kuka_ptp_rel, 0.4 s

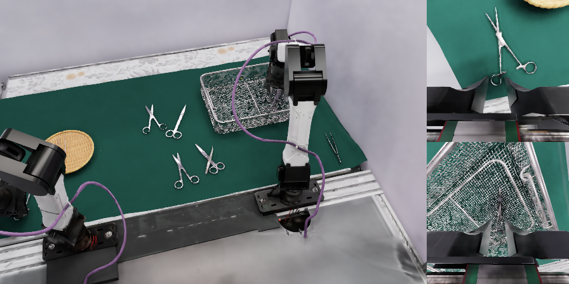R joints -12 110 75 -31 8 18, 404 -400 45, 37 -21 -90, -52 -86 -1, 33. L joints 66 80 38 -42 29 79, 137 476 19, 49 -13 -86, -25 -97 0, 43. Camera -510 49 1008, 60 -14 -78, -23 -97 0

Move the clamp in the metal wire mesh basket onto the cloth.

R: PTP_REL {A1 -0.05, A2 0.29, A3 -0.77, A4 1.16, A5 -0.01, A6 -0.05}
